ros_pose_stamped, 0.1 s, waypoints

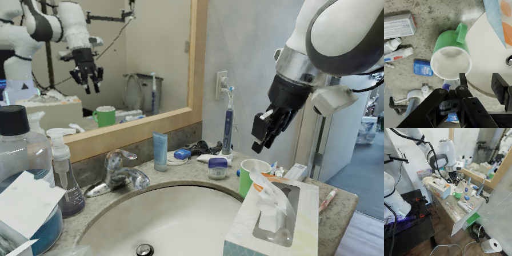R 519 -64 164, 31 -1 -95, -1 100 -1, 38. Camera 242 426 386, 68 -65 -33, -68 -73 4
pose: {position: {x: 0.5189, y: -0.0642, z: 0.1637}, orientation: {x: -0.004, y: 0.988, z: -0.004, w: 0.155}}
gripper: {position: 0.0375}

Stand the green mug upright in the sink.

pose: {position: {x: 0.5235, y: -0.0652, z: 0.1619}, orientation: {x: -0.010, y: 0.988, z: -0.013, w: 0.152}}
gripper: {position: 0.0379}
